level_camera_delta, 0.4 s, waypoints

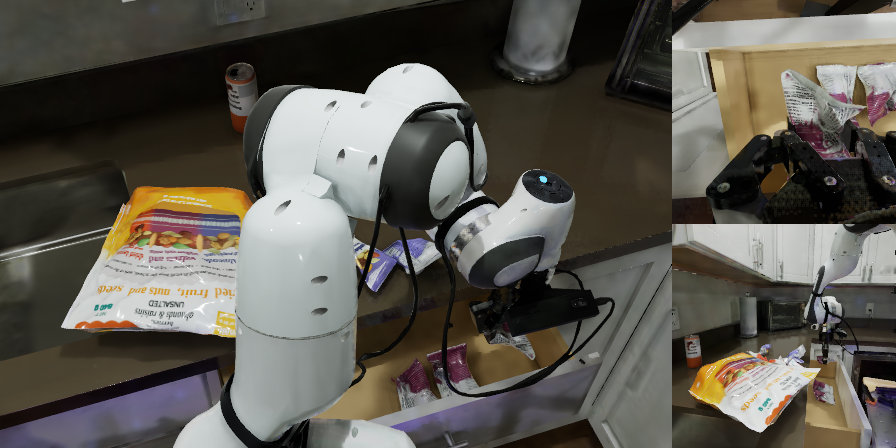R 272 1082 686, -1 100 -2, -96 -2 -27, 48. Camera 1047, 0 76 65, 100 0 0

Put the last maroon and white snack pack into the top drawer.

R503565503502497499460
